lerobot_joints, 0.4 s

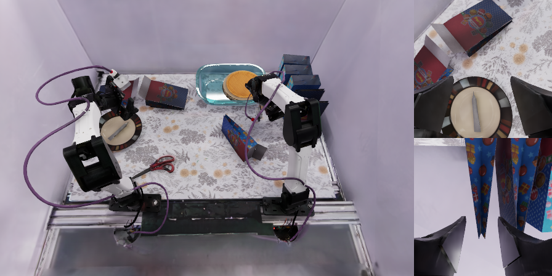R joints 18 119 95 -76 48 -74, 386 -339 159, 11 -76 -65, 99 12 3, 48. L joints 25 82 65 -35 52 55, 359 343 200, 68 -55 -49, -69 -71 -15, 90. Camera -220 27 942, 49 0 -87, 2 -100 1
{"right_j1.pos": 17.9, "right_j2.pos": 118.9, "right_j3.pos": 95.1, "right_j4.pos": -76.4, "right_j5.pos": 48.3, "right_j6.pos": -74.3, "right_grip.pos": 52, "left_j1.pos": 24.7, "left_j2.pos": 81.8, "left_j3.pos": 64.6, "left_j4.pos": -34.6, "left_j5.pos": 51.8, "left_j6.pos": 55.1, "left_grip.pos": 99}

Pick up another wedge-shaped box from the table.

{"right_j1.pos": 24.4, "right_j2.pos": 116.0, "right_j3.pos": 105.4, "right_j4.pos": -88.6, "right_j5.pos": 37.8, "right_j6.pos": -58.0, "right_grip.pos": 64, "left_j1.pos": 24.7, "left_j2.pos": 81.8, "left_j3.pos": 64.6, "left_j4.pos": -34.6, "left_j5.pos": 51.8, "left_j6.pos": 55.1, "left_grip.pos": 99}
